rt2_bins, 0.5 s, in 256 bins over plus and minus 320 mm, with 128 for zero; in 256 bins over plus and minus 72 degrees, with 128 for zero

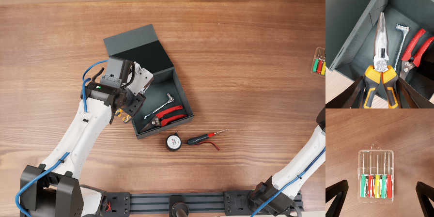R 477 -576 82, 38 -14 -91, -37 -93 -1, 92. L 313 127 121, 29 -28 -92, -63 -77 4, 43. Camera 30 57 935, 29 -2 -96, -2 -100 1

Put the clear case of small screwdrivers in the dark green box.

0 128 128 128 128 128 128 4 134 123 128 127 122 110 255
